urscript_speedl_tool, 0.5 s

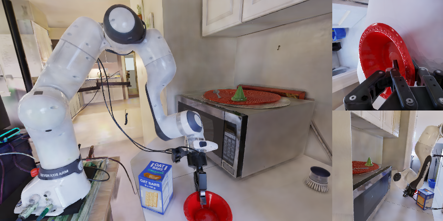R 110 461 434, 0 69 -72, -2 72 69, 26. Camera 491, -1 27 96, 100 4 0

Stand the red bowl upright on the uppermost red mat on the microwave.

speedl(in_tool([0.000, 0.000, 0.001, -0.01, 0.00, 0.00]), a=5)
rq_move(211)
